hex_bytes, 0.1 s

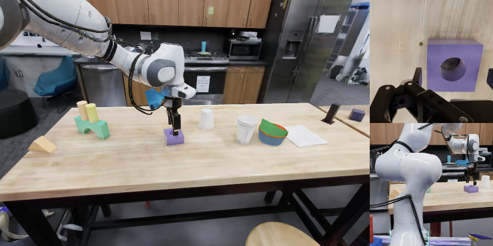R -38 417 652, 1 100 0, -28 1 96, 88. Camera 470, 1 51 86, 100 -3 0

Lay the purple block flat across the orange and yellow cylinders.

8017FF805800800800000
